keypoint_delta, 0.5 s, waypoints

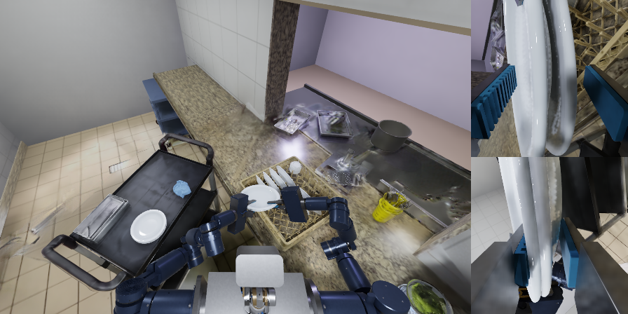R 148 856 510, -80 52 30, 32 79 -52, 17. L 61 858 503, 59 56 58, -13 78 -61, 50. Camera 1181, -2 71 70, 100 3 0

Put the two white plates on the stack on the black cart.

R500500500506514492495487510 L500501501507461531494539469
